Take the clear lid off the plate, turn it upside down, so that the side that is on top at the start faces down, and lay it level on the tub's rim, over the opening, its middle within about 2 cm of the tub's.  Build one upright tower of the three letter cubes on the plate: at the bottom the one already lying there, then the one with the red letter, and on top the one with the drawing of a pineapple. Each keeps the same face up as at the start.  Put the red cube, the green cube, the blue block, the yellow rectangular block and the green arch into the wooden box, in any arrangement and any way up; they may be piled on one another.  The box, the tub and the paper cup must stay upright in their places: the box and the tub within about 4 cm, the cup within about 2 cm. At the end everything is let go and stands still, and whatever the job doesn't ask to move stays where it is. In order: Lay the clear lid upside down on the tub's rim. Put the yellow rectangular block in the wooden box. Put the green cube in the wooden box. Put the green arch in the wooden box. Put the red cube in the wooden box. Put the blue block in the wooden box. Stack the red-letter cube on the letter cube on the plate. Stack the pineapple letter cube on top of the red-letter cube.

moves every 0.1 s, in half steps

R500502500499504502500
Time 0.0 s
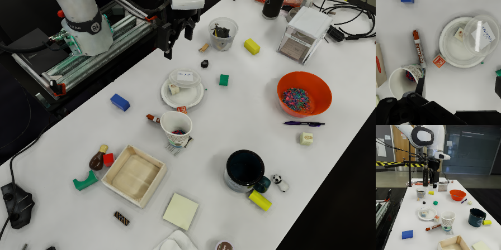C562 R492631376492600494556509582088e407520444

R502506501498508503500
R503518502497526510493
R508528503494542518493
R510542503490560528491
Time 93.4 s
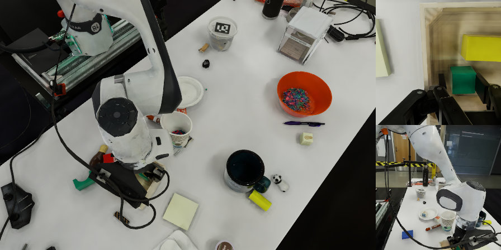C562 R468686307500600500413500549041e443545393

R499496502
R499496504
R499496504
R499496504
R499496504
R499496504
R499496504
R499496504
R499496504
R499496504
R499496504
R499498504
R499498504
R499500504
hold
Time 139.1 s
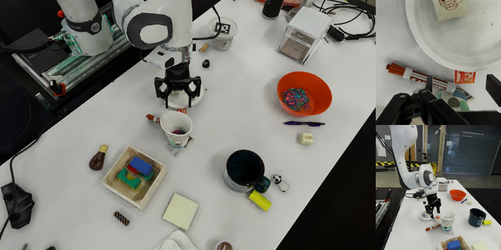C562 R491681362499594465600503505069e433529413

R525514491502498494500
R522512492502498494500
R522512492502498494500
R518512494
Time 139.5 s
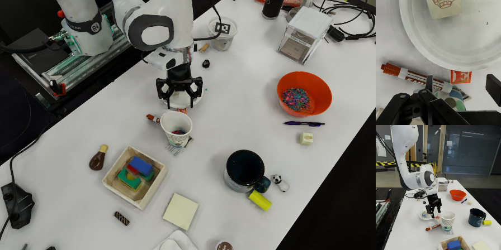C562 R492682361501594465600501505069e434529412

R512510494
R507508495
R502502497
hold
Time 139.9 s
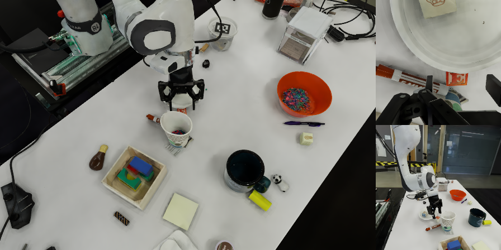C562 R494684360502594466600500506069e436531410

R497496500
R498496503
R498496503
R498496503
R498496503
R498496503
R498496503
R498496503
R498496503
R498496503
R498496503
R498496503
R499496502
hold
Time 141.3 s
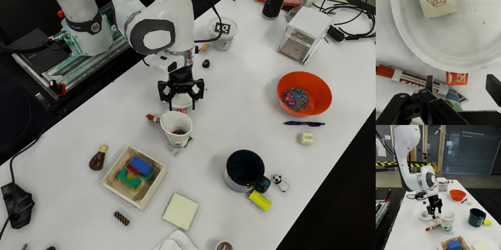C562 R494683361502594466600500506069e435530410

hold
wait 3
R499504494500498500500
R497508490500494500500
R500520484500492500500
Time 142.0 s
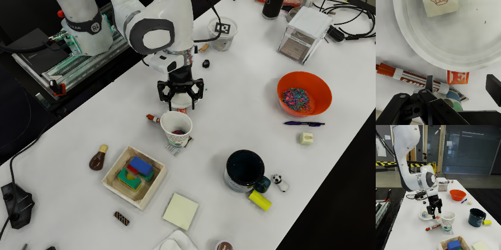C562 R493683360502594465600500507069e435530410

R501532480500492500500
R505540481
R509546479
R512540482
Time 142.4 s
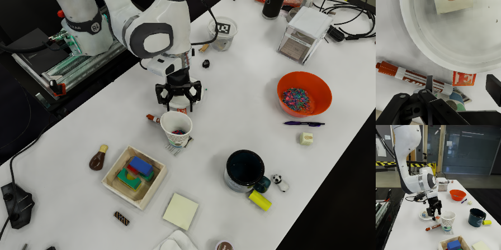C562 R492685359503593464600501510069e436531409

R514534486
R514526488
R513520490
R513518490
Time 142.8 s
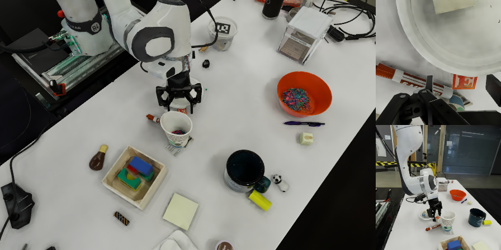C562 R492687358503594465600501510069e437533407

R510518490
R509516492
R507514495
R506508499
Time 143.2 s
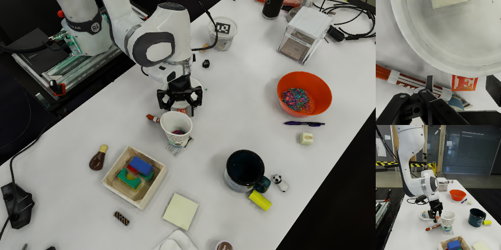C562 R493689357503594466600500510069e439534405

R504502501
R503498502
R502494501
R499494502
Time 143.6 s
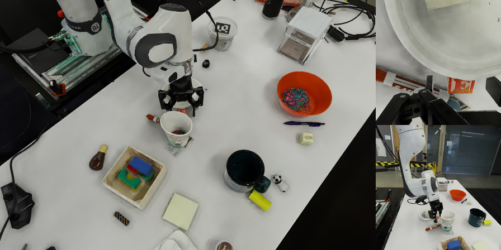C562 R494690357504594466599500510069e440535405

R497496500
R496496499
R497496500
R497496500
R497496500
R497496500
R497496500
R497496500
R497496500
R497496500
R496496502
R496498502
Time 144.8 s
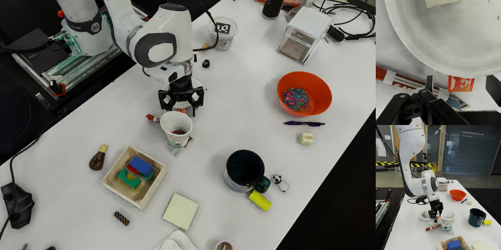C562 R494689357504594466599500510069e439535405

R496498502
hold
hold
hold
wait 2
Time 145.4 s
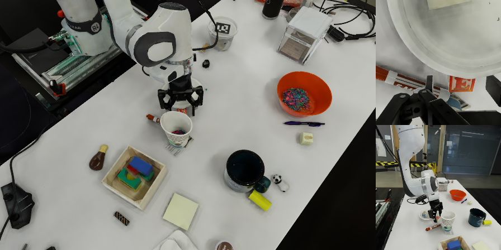C562 R494689357504594466599500510069e439534405

R500502500500500500460
R500502500500500500460
R500502500500500500460
R500502500500500500460
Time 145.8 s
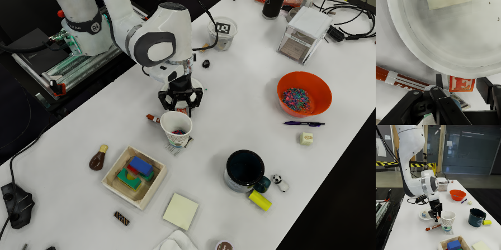C562 R494689357504594466599500510043e439534405

R500502500500500500460
R500502500500500500462
R500502500500500500471
R500502500500500500471
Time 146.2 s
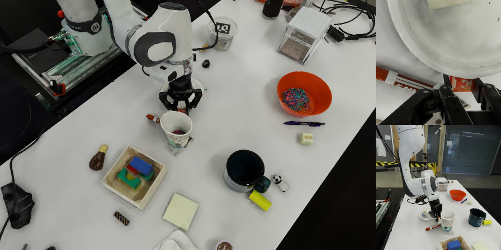C562 R494689357504594466599500510030e439534405

R500502500500500500471
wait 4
R500500497
R501500496
R500498490
R501496486
R501496483
R502494481
R505494484
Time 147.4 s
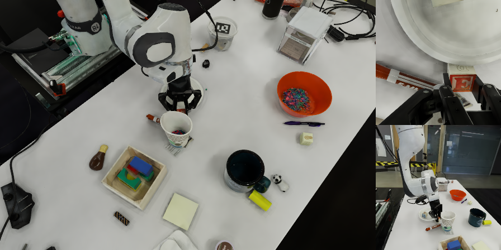C562 R493689356503594465600500510030e439534405

R507494485
R507496488
R506496489
R505496491
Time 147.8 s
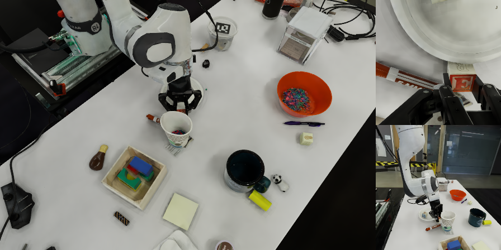C562 R493689356503594465600500509030e439534405

R505496491
R506498492
R505498497
R504500501
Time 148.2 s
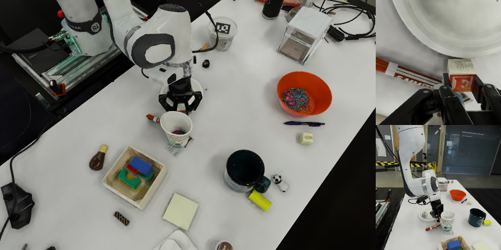C562 R493688354503594465600500510030e439534405

R503502502
R503502505
R502502504
R502502504
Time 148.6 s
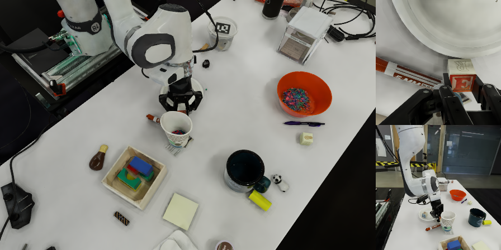C562 R494688355503594465599500510030e439534405

hold
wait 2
R500492503
R500482503
R499454504
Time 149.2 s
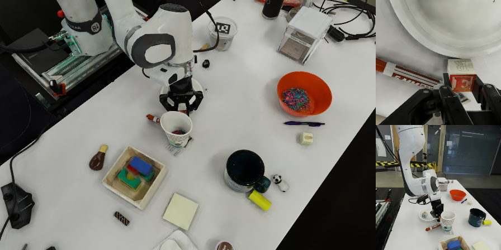C562 R494688355503594466599500510030e438534406

R496428505
R490418515500498500490
R480420525497496500490
R466442555498490503490
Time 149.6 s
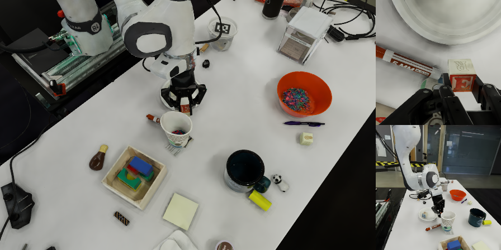C562 R496679356506594467599498512030e433530411

R457462580496484505490
R449478605496480505490
R450484618498476503490
R455486615497478500490
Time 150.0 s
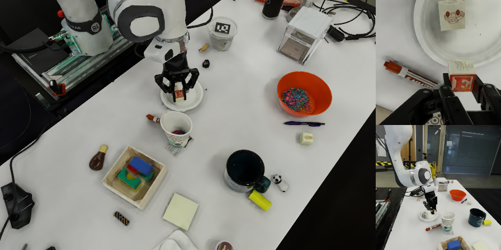C562 R491677369507595469597500523030e428526418

R462486605496480499490
R471490579494486498490
R481496556494492498490
R489496533495498496490
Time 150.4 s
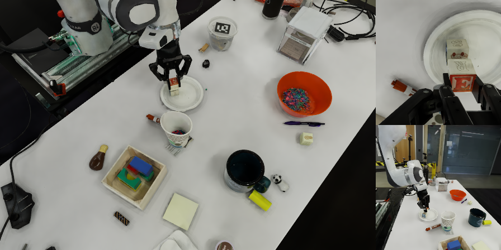C562 R487678381509595470595501531030e426524422

R496494518495500496490
R500492510495500496490
R501492508
R501492508
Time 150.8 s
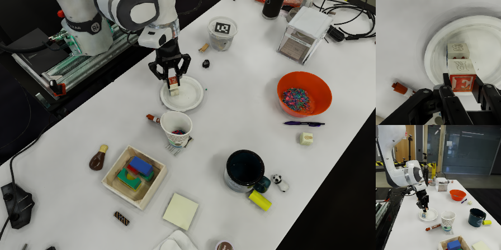C562 R486678382509595469595501531030e425524423

R502492507
R501492506
R499492502
R496494499
